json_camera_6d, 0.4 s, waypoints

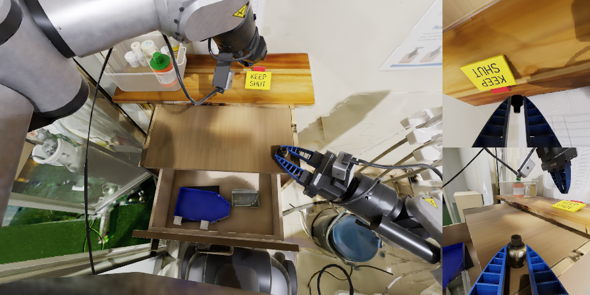R 157 17 484, -81 -48 34, 58 -76 29, 27. L 72 -244 528, 29 -3 95, -89 -37 26, 18. Camera 444, -9 -40 -91
{"right": {"position": [0.157, 0.017, 0.484], "rotation": [-0.120, -0.426, -0.897, 0.579, -0.764, 0.285], "gripper": 0.027}, "left": {"position": [0.072, -0.244, 0.528], "rotation": [-0.341, 0.930, 0.139, -0.893, -0.367, 0.262], "gripper": 0.018}}

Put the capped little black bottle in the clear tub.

{"right": {"position": [0.157, 0.017, 0.484], "rotation": [-0.120, -0.426, -0.897, 0.578, -0.764, 0.285], "gripper": 0.022}, "left": {"position": [0.114, -0.107, 0.455], "rotation": [-0.380, 0.913, 0.149, -0.872, -0.408, 0.272], "gripper": 0.006}}
